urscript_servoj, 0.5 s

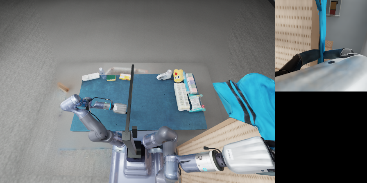R joints 73 78 38 -85 89 50 -183, -134 -428 948, 10 -96 -25, 8 -24 97, 0, tips 15 98 112, 1 103 143, -5 80 82, -21 78 76, -36 78 70. L joints -79 -34 23 -113 132 68 6, 230 110 279, 7 -11 -99, -9 -99 10, 53, tips -9 84 134, 3 132 153, 12 75 84, 26 81 77, 40 82 66. Camera -178 -50 1375, 49 3 -87, 3 -100 -2
servoj([1.2684, 1.3685, 0.6712, -1.4868, 1.5612, 0.8704, -3.1907]) # right
rq_move(255) # right
set_thumb([0.015, 0.098, 0.112]) # right
set_index([0.001, 0.103, 0.143]) # right
set_middle([-0.005, 0.080, 0.082]) # right
set_ring([-0.021, 0.078, 0.076]) # right
set_little([-0.036, 0.078, 0.070]) # right
servoj([-1.3869, -0.5927, 0.3994, -1.9759, 2.2981, 1.1815, 0.0984]) # left
rq_move(121) # left
set_thumb([-0.009, 0.084, 0.134]) # left
set_index([0.003, 0.132, 0.153]) # left
set_middle([0.012, 0.075, 0.084]) # left
set_ring([0.026, 0.081, 0.077]) # left
set_little([0.040, 0.082, 0.066]) # left

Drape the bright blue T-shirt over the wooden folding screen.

servoj([1.4198, 1.6123, 0.7170, -1.8291, 1.5716, 0.9335, -3.1138]) # right
set_thumb([0.015, 0.098, 0.113]) # right
rq_move(101) # left
set_index([0.003, 0.131, 0.153]) # left
